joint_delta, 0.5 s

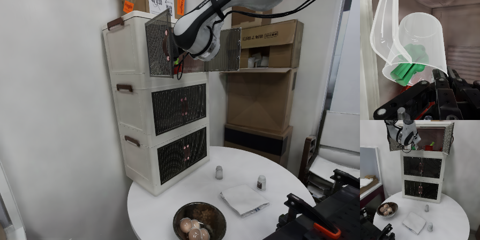R joints -28 40 46 -99 -5 190 68, 837 165 639, 81 39 -44, 43 14 89, 6. Camera 22 472 612, 86 -43 -29, -46 -88 -5

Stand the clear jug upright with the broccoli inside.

R436622606567313506328494
